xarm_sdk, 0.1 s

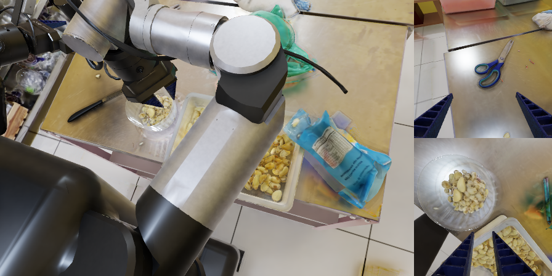R 310 -28 114, 1 0 -100, 81 -59 1, 31. L 440 311 126, 79 -23 -57, -27 -96 3, 103. Camera 89 -343 743, 24 27 -93, 34 -92 -19
right.set_servo_cartesian([310.5, -28.2, 114.3, 179.7, -0.1, 54.0])
right.set_gripper_position(252)
left.set_servo_cartesian([440.1, 311.5, 126.4, 177.5, -55.5, -13.3])
left.set_gripper_position(850)

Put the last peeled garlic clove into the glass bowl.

right.set_servo_cartesian([301.5, -93.2, 114.1, 179.7, -0.1, 53.6])
right.set_gripper_position(261)
